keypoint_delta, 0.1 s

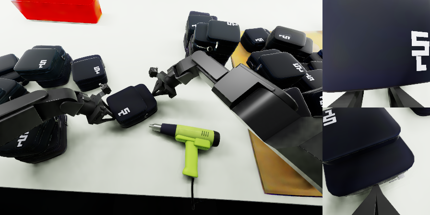R -31 509 354, -72 67 -18, -17 7 98, 0. L -198 515 259, 55 83 12, 53 -23 -82, 35. Base. Camera 546, 0 87 50, 100 0 0

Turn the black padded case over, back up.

R494497499500500497499499497 L505496501508495498504498506
